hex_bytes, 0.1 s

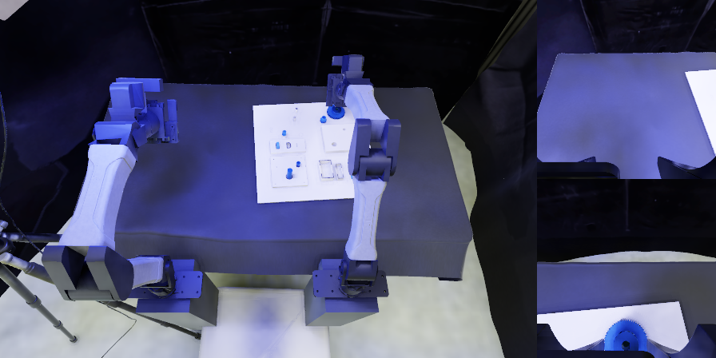R 241 865 752, 2 74 67, 100 0 -3, 50. L -277 690 500, 0 67 74, 100 2 -1, 73. Camera 917, 0 88 47, 100 0 0

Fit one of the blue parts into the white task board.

8028027FB80080080051680080080080080080001E
